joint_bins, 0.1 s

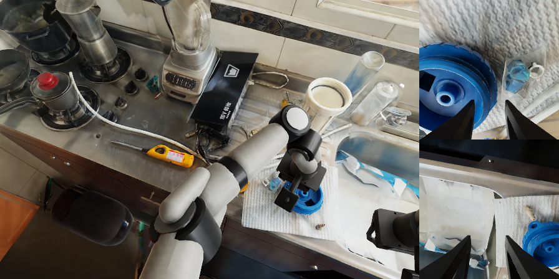R joints -54 48 -48 -100 -27 -63 -84, 412 -138 138, 1 0 -100, -17 99 0, 35. L joints -51 12 -39 -59 -58 -74 -74, 503 49 58, 1 0 -100, 20 98 1, 31. Camera 217 170 706, 44 18 -88, 37 -93 -1

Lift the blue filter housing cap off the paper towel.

128 128 128 128 128 128 128 98 126 129 125 129 127 129 134 87
